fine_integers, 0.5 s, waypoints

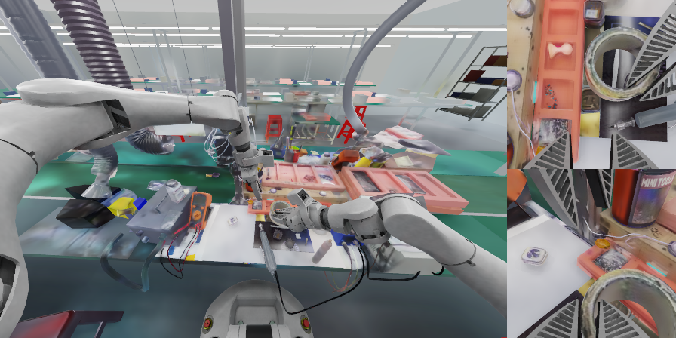R 418 -73 130, 52 48 -70, 68 -74 0, 16. L 486 -6 185, -1 -26 -97, -100 2 0, 37. Base. Camera 51 25 655, 80 -1 -60, 0 -100 1
41805,-7338,13000,-24867,-9664,-10356,1610,48604,-573,18483,20619,-20977,2698,3744,0,0,0

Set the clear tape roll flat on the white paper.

41635,-4800,13019,-24529,-10103,-10215,0,48607,-547,18478,20617,-20986,2698,3838,-18,-7,-2
